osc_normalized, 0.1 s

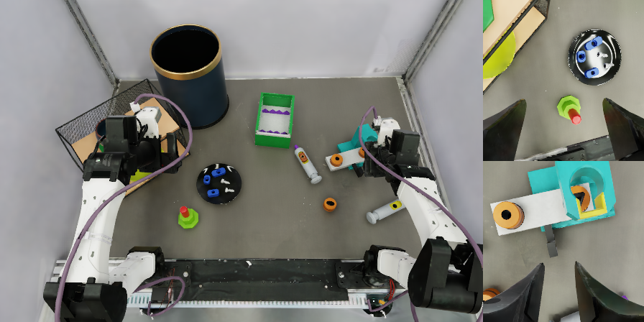R 303 -330 111, 70 3 -71, 8 -100 4, 35. L 259 266 224, 64 -23 -74, -17 -97 16, 88. Camera -157 31 965, 48 3 -87, 1 -100 -3

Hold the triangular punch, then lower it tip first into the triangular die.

[-0.028, 0.001, 0.012, -0.004, -0.002, -0.106, 0.18, 0.000, 0.000, 0.000, 0.000, 0.000, 0.000, -1.00]
